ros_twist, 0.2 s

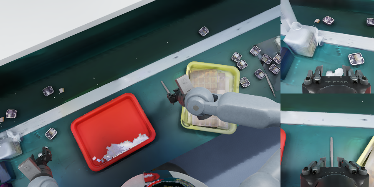R 440 -131 51, 38 17 -91, 40 -92 0, 29. L 247 453 48, 51 33 -79, 54 -84 0, 52. Camera 123 40 1197, 28 -3 -96, -11 -99 0

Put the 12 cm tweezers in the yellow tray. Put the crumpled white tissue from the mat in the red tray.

right_twist: {linear: {x: 0.000, y: 0.000, z: 0.000}, angular: {x: 0.00, y: 0.00, z: 0.00}}
right_gripper: {position: 0.028}
left_twist: {linear: {x: -0.069, y: -0.043, z: 0.004}, angular: {x: -0.07, y: 0.12, z: -0.43}}
left_gripper: {position: 0.052}
